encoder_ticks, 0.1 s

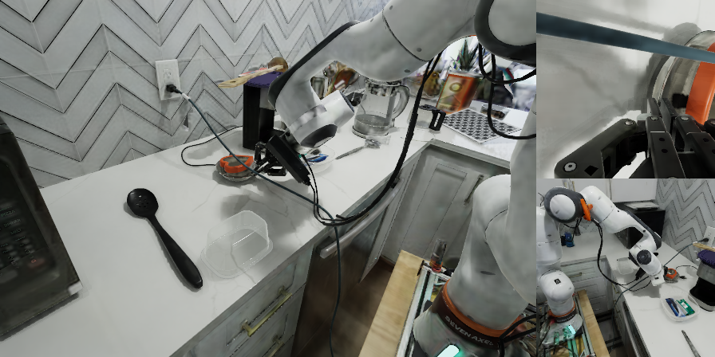R joints 18 7 -24 -134 92 163 -19, 603 -78 27, 63 20 -75, 72 23 66, 8. Camera 159 515 477, 47 -70 -54, -81 -59 6
2247,2128,1776,529,3100,3897,1829,8

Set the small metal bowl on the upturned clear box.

2248,2134,1775,532,3121,3889,1807,0
